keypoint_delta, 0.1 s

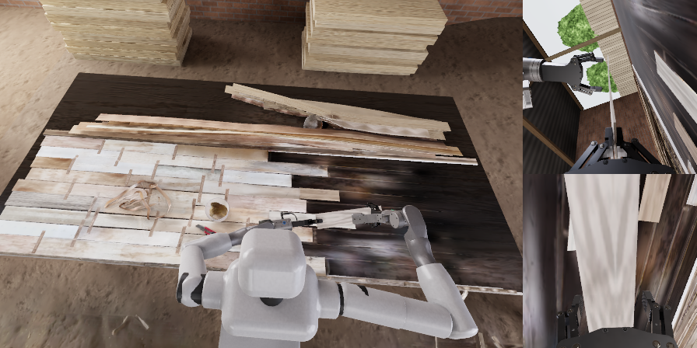R 516 1106 453, -6 90 43, -12 -44 89, 72. L 299 1134 432, 99 0 14, -4 95 30, 3. Camera 1256, 2 86 51, 100 -2 0

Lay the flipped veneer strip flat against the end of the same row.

R502502499500502496500498504 L499501500500496499500505502
